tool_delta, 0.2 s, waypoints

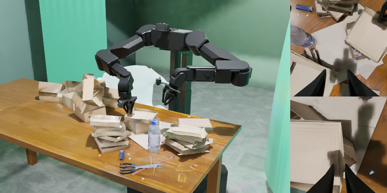R -93 750 1784, 13 99 2, -92 11 37, 19. L 108 636 1655, -46 88 -10, -21 0 98, 37. Camera 843, 0 34 94, 100 0 0

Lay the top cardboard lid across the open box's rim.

R498498471500501499501 L500500500500500500501
